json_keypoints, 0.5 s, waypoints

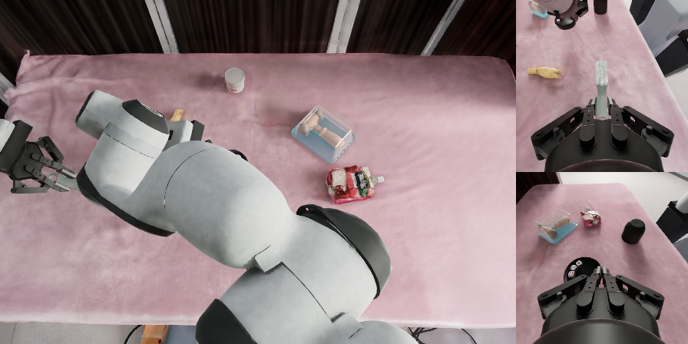R 542 46 80, -14 -67 -73, -98 18 2, 4. L 531 393 125, -14 -49 -86, -96 26 1, 22. Camera 224 -40 862, 39 1 -92, -3 -100 -2
{"right": {"points": [558.5, 127.1, 167.7, 553.9, 44.3, 80.1, 530.2, 48.5, 80.7]}, "left": {"points": [547.6, 451.4, 229.0, 510.1, 398.8, 125.7, 551.0, 387.6, 125.2]}}

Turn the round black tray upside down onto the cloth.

{"right": {"points": [554.3, 60.0, 272.1, 540.8, 13.9, 161.7, 521.4, 17.8, 164.2]}, "left": {"points": [556.4, 358.7, 213.9, 534.5, 298.6, 111.9, 554.1, 295.0, 111.8]}}
